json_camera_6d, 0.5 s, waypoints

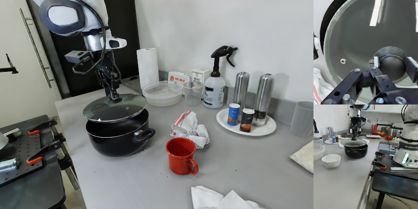R -174 -36 598, 8 89 44, -69 -27 67, 45. Camera 409, -9 -90 -44
{"arm": {"position": [-0.174, -0.036, 0.598], "rotation": [-0.720, 0.359, -0.593, -0.688, -0.267, 0.674], "gripper": 0.045}}

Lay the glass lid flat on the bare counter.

{"arm": {"position": [-0.207, -0.055, 0.605], "rotation": [-0.727, 0.354, -0.588, -0.681, -0.266, 0.682], "gripper": 0.005}}
